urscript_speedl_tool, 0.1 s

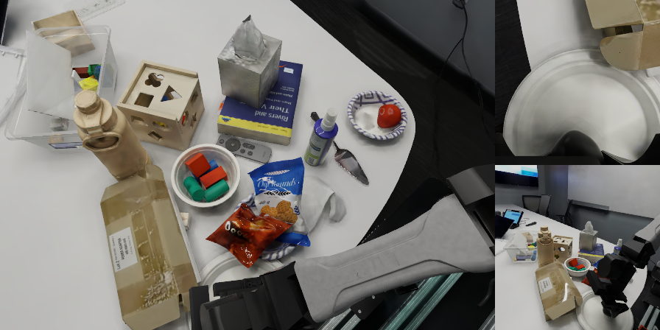R 19 662 17, -32 95 -6, -16 1 99, 54. Camera 701, 0 89 45, 100 0 0

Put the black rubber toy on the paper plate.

speedl(in_tool([0.004, 0.000, -0.002, 0.00, 0.00, 0.00]), a=5)
rq_move(117)
